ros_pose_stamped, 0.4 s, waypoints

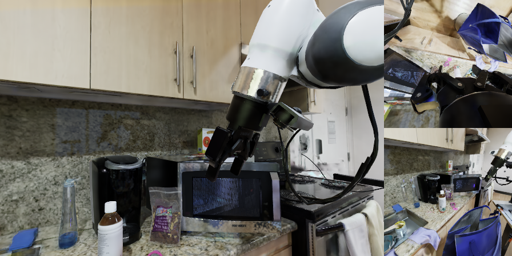R 434 133 310, 40 -6 -92, 21 98 3, 88. Camera 290 522 395, 48 -87 4, -88 -48 -1
pose: {position: {x: 0.4336, y: 0.1334, z: 0.3097}, orientation: {x: 0.106, y: 0.973, z: -0.007, w: 0.205}}
gripper: {position: 0.0876}

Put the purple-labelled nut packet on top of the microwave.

pose: {position: {x: 0.4596, y: 0.1169, z: 0.3241}, orientation: {x: 0.118, y: 0.945, z: -0.034, w: 0.303}}
